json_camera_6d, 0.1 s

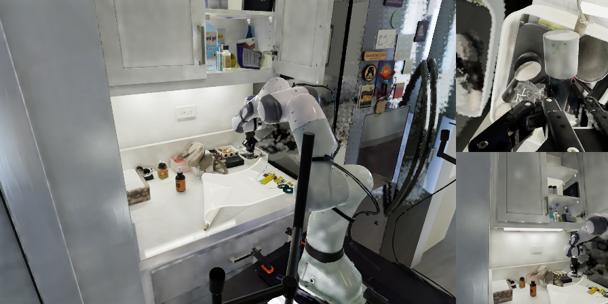R 136 -17 1592, 4 73 68, -70 51 -51, 22. Camera 678, 0 -92 -39
{"arm": {"position": [0.136, -0.017, 1.592], "rotation": [0.717, 0.449, -0.534, -0.696, 0.508, -0.507], "gripper": 0.022}}

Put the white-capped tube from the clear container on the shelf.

{"arm": {"position": [0.136, -0.018, 1.590], "rotation": [0.715, 0.452, -0.533, -0.698, 0.507, -0.506], "gripper": 0.000}}
